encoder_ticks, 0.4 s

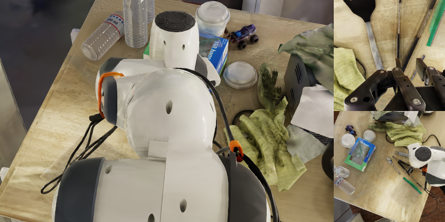R joints -3 -5 -40 -136 -3 132 20, 355 -334 149, 0 0 -100, 87 49 0, 30. Camera -179 112 1134, 48 -39 -79, -63 -78 0
2013,1988,1592,496,2012,3554,2279,30

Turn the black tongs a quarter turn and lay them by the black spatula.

done
